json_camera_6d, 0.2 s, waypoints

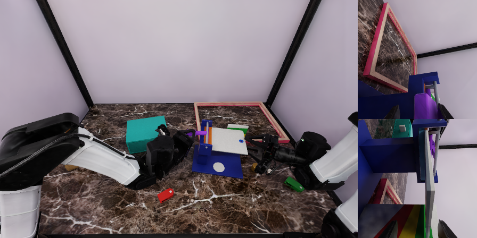R 256 93 580, -88 -26 40, -3 -80 -59, 45. L 45 64 589, 56 -45 70, 24 -72 -66, 42. Camera 581, -1 -76 -65
{"right": {"position": [0.256, 0.093, 0.580], "rotation": [-0.473, 0.535, -0.699, -0.033, -0.804, -0.594], "gripper": 0.045}, "left": {"position": [0.045, 0.064, 0.589], "rotation": [-0.795, -0.533, 0.290, 0.241, -0.716, -0.656], "gripper": 0.042}}

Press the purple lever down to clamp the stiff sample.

{"right": {"position": [0.282, 0.092, 0.568], "rotation": [-0.534, 0.432, -0.727, 0.027, -0.850, -0.525], "gripper": 0.040}, "left": {"position": [0.045, 0.058, 0.585], "rotation": [-0.788, -0.556, 0.264, 0.271, -0.698, -0.663], "gripper": 0.042}}
